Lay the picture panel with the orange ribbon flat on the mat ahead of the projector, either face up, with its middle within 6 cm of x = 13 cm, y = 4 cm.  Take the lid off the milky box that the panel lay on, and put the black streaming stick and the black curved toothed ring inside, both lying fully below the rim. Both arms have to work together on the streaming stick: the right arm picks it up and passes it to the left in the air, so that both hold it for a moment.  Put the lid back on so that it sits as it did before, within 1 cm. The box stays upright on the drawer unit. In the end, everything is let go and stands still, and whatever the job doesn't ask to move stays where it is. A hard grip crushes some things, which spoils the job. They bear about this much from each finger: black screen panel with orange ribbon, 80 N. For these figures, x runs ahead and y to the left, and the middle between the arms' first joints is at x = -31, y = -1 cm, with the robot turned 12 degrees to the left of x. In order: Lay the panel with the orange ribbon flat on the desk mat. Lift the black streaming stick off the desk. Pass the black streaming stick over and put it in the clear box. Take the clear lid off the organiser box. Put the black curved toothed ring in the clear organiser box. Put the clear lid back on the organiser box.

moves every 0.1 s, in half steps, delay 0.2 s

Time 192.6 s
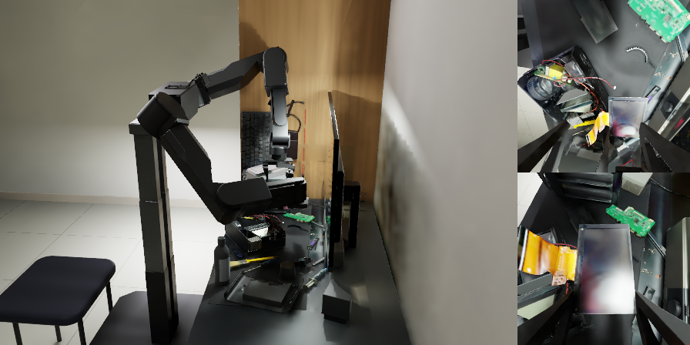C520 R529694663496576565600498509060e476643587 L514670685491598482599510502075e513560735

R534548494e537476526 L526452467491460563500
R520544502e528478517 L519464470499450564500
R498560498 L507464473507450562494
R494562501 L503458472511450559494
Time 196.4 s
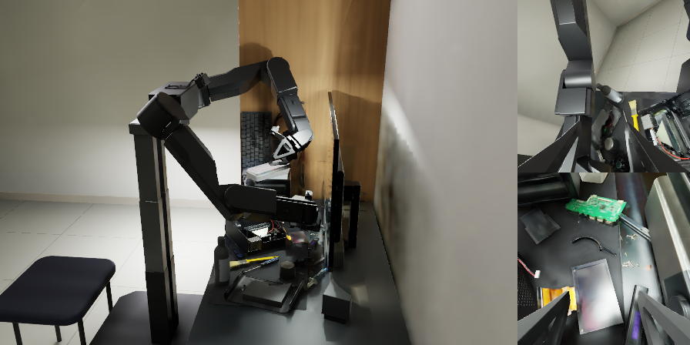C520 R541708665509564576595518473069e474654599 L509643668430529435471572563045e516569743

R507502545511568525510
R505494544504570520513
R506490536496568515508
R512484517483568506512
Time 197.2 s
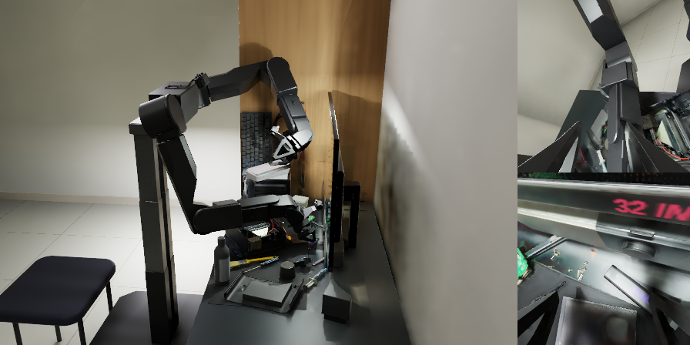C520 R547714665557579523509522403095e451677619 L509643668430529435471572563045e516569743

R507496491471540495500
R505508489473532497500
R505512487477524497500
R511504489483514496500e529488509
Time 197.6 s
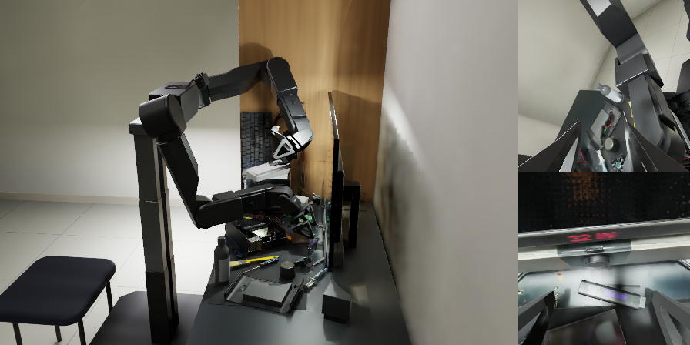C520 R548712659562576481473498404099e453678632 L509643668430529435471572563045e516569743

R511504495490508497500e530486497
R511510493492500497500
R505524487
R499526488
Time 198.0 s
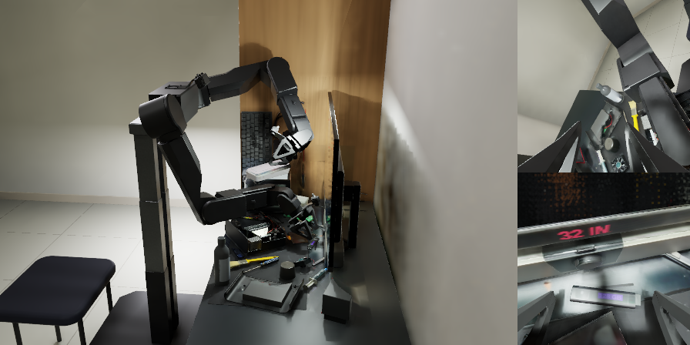C520 R550713659563573473467493406099e455677635 L509643668430529435471572563045e516569743

R499520488
R501510490e511494487
R501506490e511494487
R503502488
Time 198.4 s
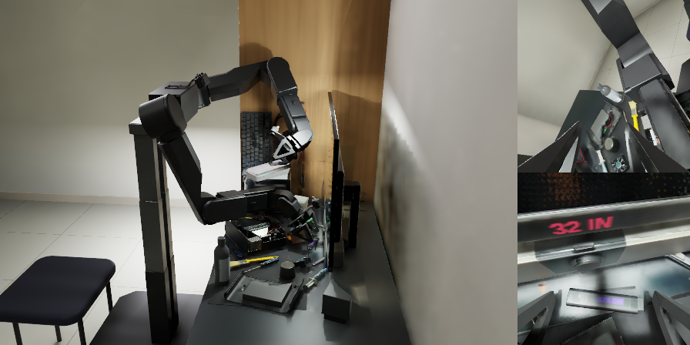C520 R549716659562574474467494406099e456677635 L509643668430529435471572563045e516569743

R508498479
R508500479
R506500481
R503500490
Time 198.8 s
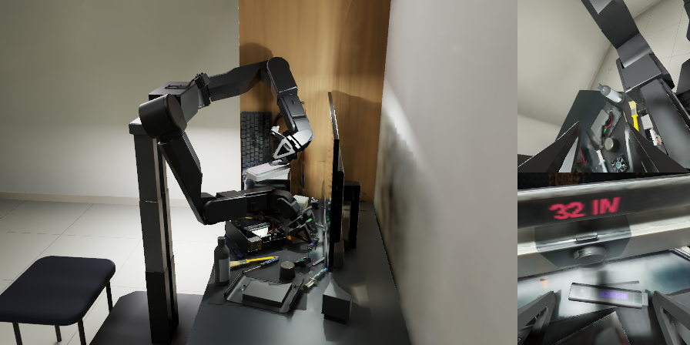C520 R549717658562573473467493406099e456677634 L509643668430529435471572563045e516569743

hold
hold
hold
hold
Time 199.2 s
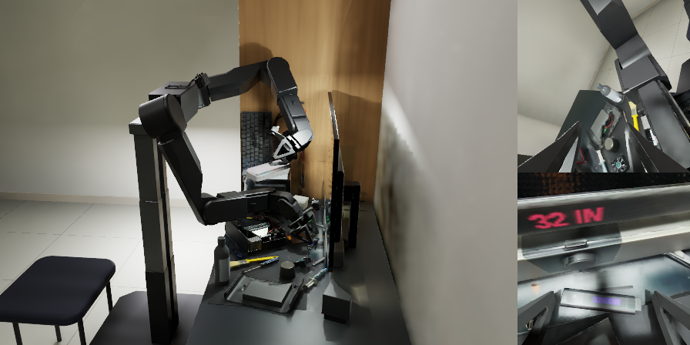C520 R549716657562573472467492406099e457676635 L509643668430529435471572563045e516569743

R501500508498512500500
R504500518498524498500
R503514528502514500500
R498524532506502501500
R492526499e503498492
R486526487505502506500e504498481
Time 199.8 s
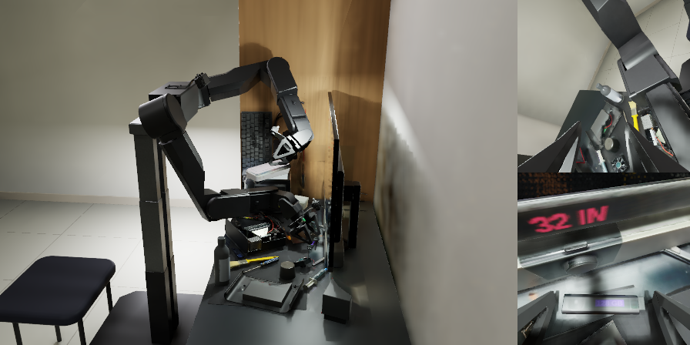C520 R551718659562571465459491409099e459675638 L509643668430529435471572563045e516569743

R493506477
R493500471
R491500477
R493496489
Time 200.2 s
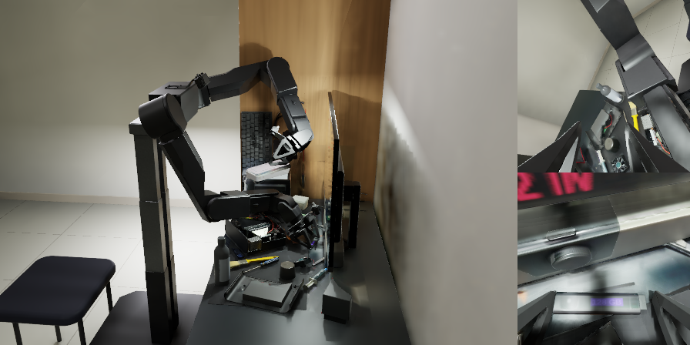C520 R549721655560572465458491410099e459675636 L509643668430529435471572563045e516569743

R493496505
R493498509e505498491
R491504507e505498489
R498500502502498496500
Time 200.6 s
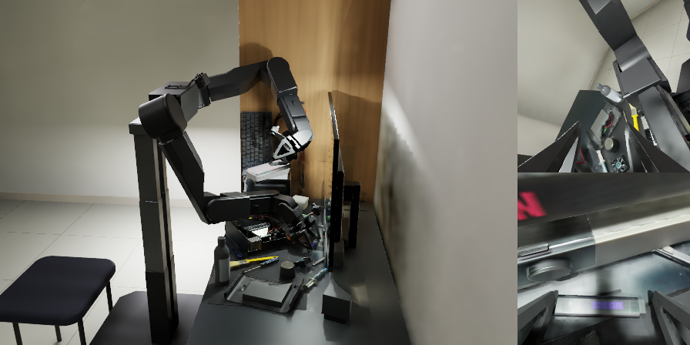C520 R548721653559573466458492410099e459675633 L509643668430529435471572563045e516569743

R498504502506500497500
R494508501506502499500
R496508500508502497500
R494514505510502497500
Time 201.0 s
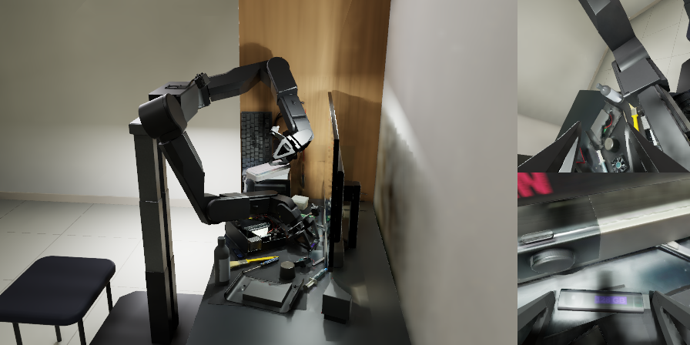C520 R549720653561572466459492409099e459675632 L509643668430529435471572563045e516569743

R493512505506502499500e497500494
R491508507e501498494
R494504505
R494506505
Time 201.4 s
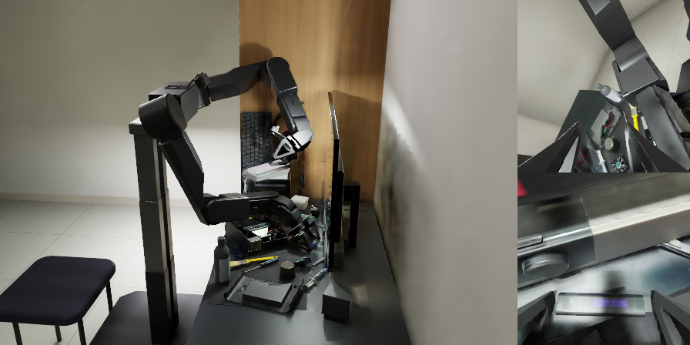C520 R549721653562572468457496410099e459675632 L509643668430529435471572563045e516569743

R494506503
R496504502
R496504502
R496504502
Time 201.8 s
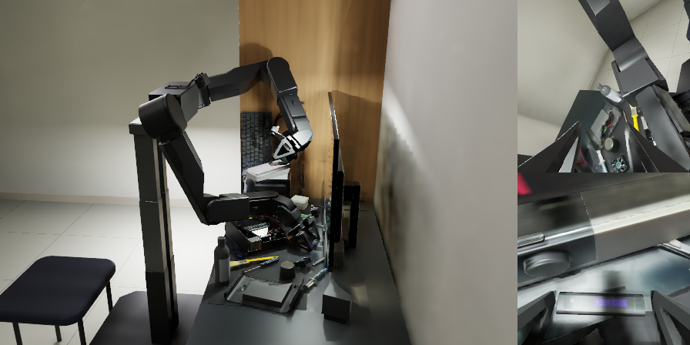C520 R549721653562572468458497410099e459675632 L509643668430529435471572563045e516569743

R496504502
R496502502
R498502502
R498504502
R498502502
R498502502500500502484
R498502502500500500484
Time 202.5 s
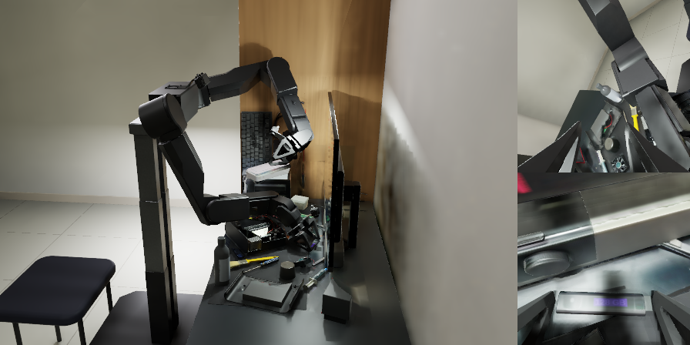C520 R549721653562572468458497410099e459675631 L509643668430529435471572563045e516569743

R498502498500500500491
R498502498500500500492
R498502498500500500492
R500490498
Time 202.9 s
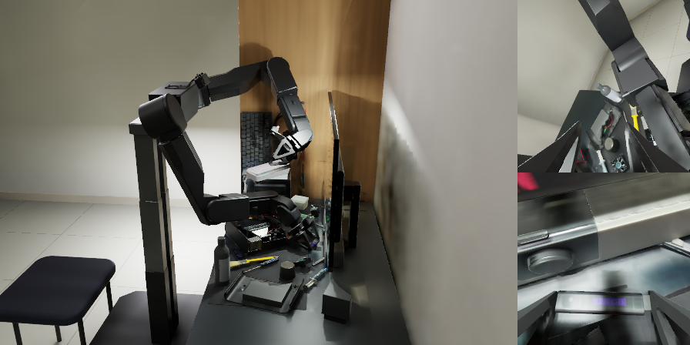C520 R549721654562572469458497409092e459675631 L509643668430529435471572563045e516569743

R502478498
R506464501502500498490
R511452505503498494490
R519422524518492478490
R523402540531488468490
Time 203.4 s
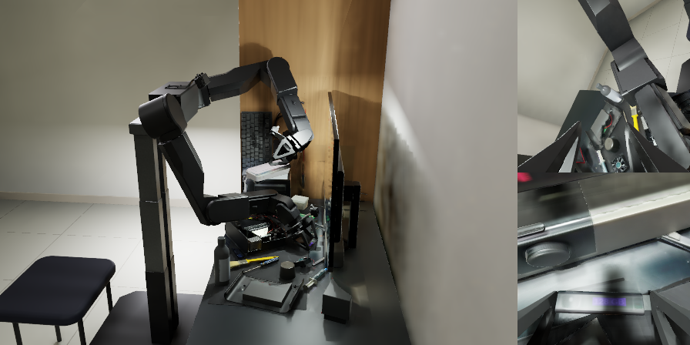C520 R547720654559575470458497409092e458676630 L509643668430529435471572563045e516569743

R506398540546488461490e447522474
R495398525553488454490
R473402497551492450490
R460406482551496450490
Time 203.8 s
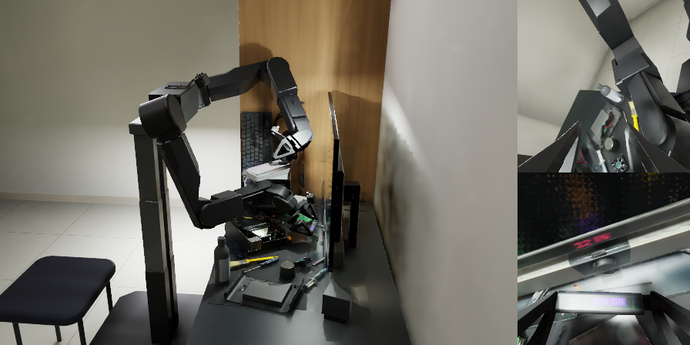C520 R548704664578563498472533410092e448679626 L509643668430529435471572563045e516569743

R445410476549496450490
R440410465544498449490
R433414457539502449490
R429418456533504450490
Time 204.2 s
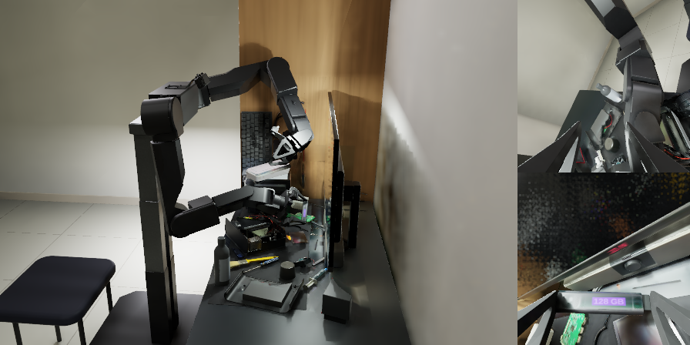C520 R536687663595523521498572431092e422683621 L509643668430529435471572563045e516569743

R423418464531502450490
R422422465529504450490
R422420471524508449490
R423420481520508449490
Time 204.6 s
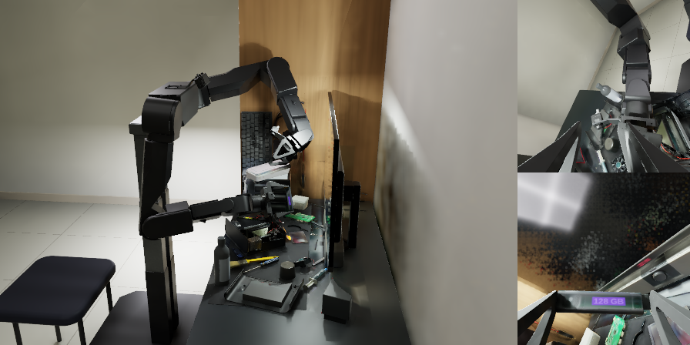C520 R522673658597487521523582448092e406682617 L509643668430529435471572563045e516569743

R433422494517508452490
R441424499513512454490e473500527
R457432509512512460490e484504540
R468438516512512466490
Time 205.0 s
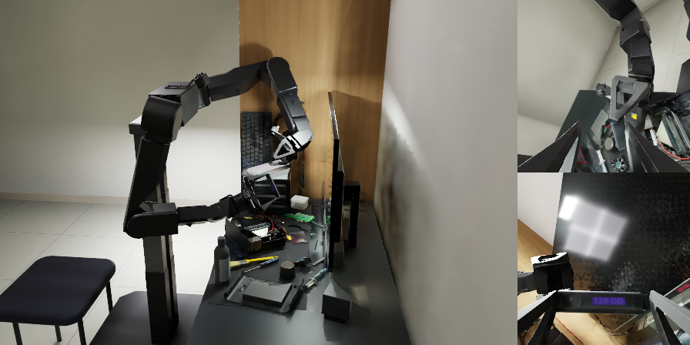C520 R507658656587452512548576456092e396681618 L509643668430529435471572563045e516569743

R484444520509510473490
R492452519505508477490
R500458514504506483490
R507468511503504490490
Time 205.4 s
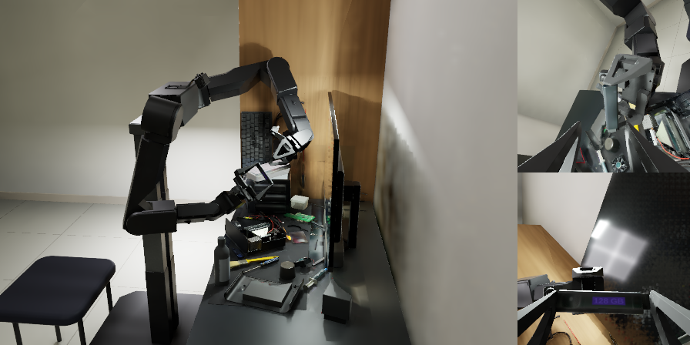C520 R501650658577436503558568456092e395682623 L509643668430529435471572563045e516569743

R507472507501502492490
R507476505503502494490
R504478504503502494490
R505478506501500494490
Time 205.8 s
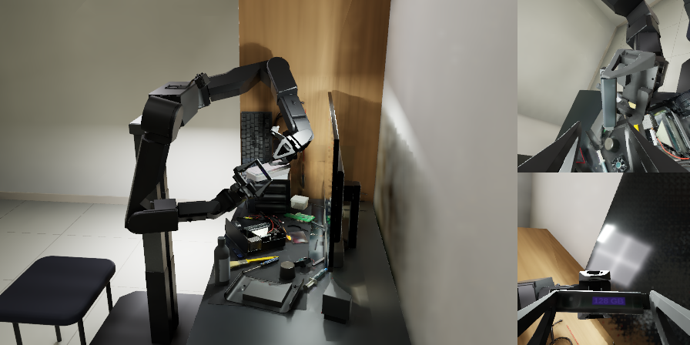C520 R502648659576435502559567455092e395682626 L509643668430529435471572563045e516569743

R505478506501500494490
R502478504501502494490
R502482504501500494490
R500488502
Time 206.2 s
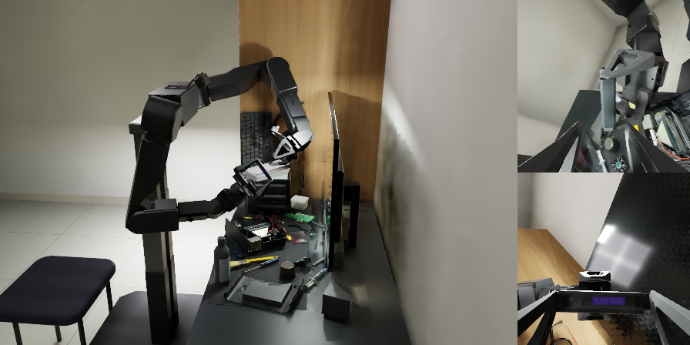C520 R502647660575434502560566455092e396682626 L509643668430529435471572563045e516569743

R502494500
hold
hold
L486506485
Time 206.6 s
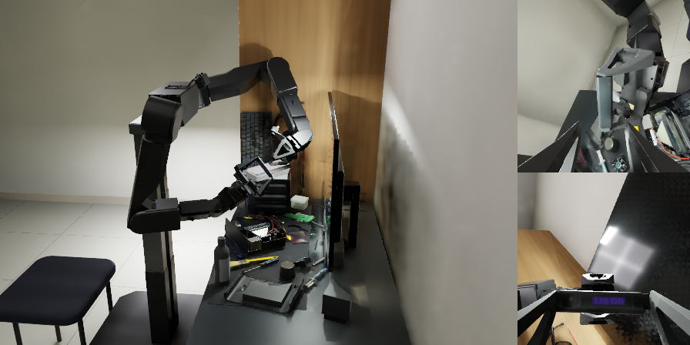C520 R502646660574433501560566455092e397683627 L509643668430529435471572563045e516569743

L470514469
L458518465
L451516459
L462506466
L473500475
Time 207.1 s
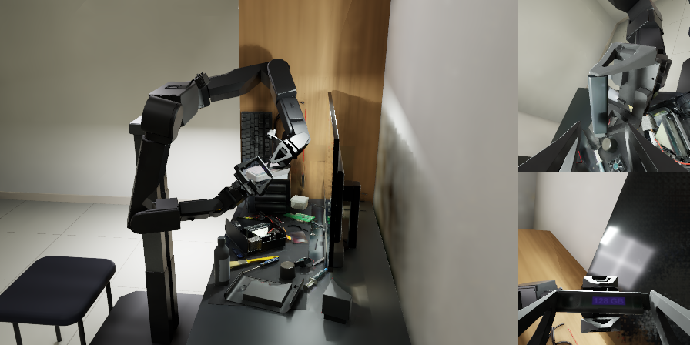C520 R502646660574433502561566455092e397683627 L504648664431530434470572563045e516571741

L486498483
L490496485
L490496487
L490496487
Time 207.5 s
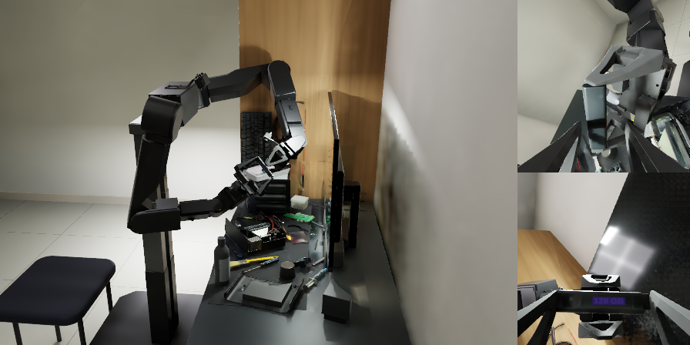C520 R502646660574433502561566455092e397683627 L502648663431529434470572563045e517572739

L490496487
L490496487
L493496491
L498498496
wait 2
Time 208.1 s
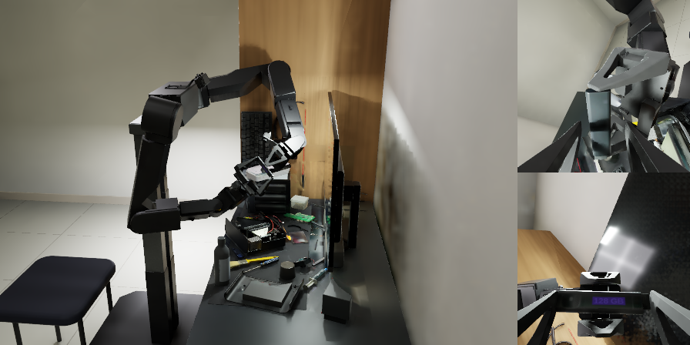C520 R502646660574433502561566455092e397683627 L501647661430529435471572563045e517572738

L500500498500500500464
L500500498500500500464
L500500500500500500479
L498504502502500500490
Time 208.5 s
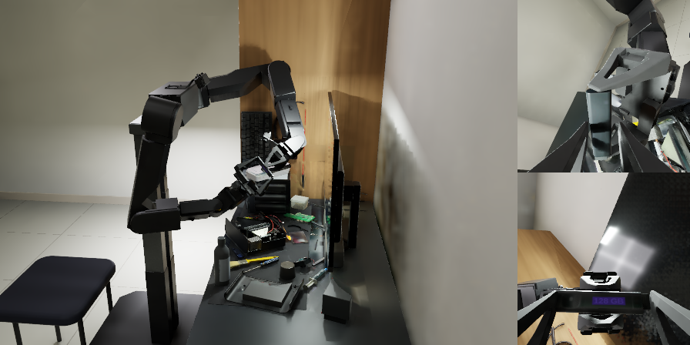C520 R502646660574433501561566455092e397683627 L501647661430528434471572562020e517572738

L498504502502500500490
L498502502502500500491
hold
hold
hold
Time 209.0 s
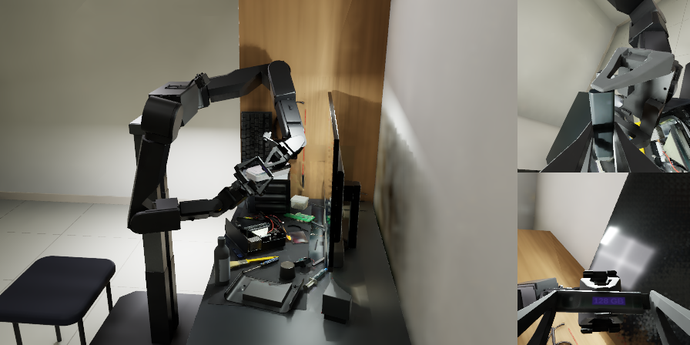C520 R502646660574433501561566455092e397683627 L501647661430528434471572563020e517572738

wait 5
R500500500500502500514
R500500500500502500509
R500500500500500500507
hold
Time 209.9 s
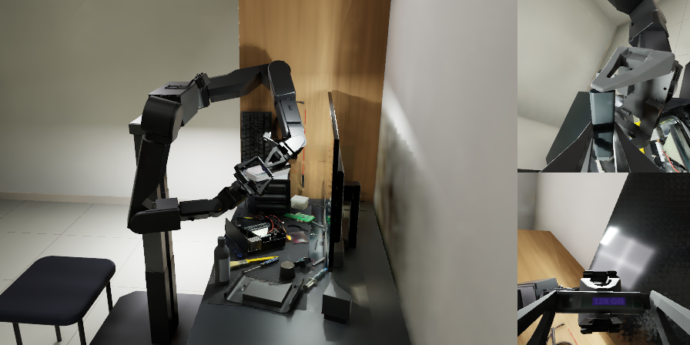C520 R502646660574433501561566455098e397683627 L501647661430529434471572563019e517572738

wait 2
R491502493502494504500 L509498505
R483504488505490506500 L515494510502498498490
R475500495508470513500 L531494521511494493490
R472504505509450525500 L540494532517490490490
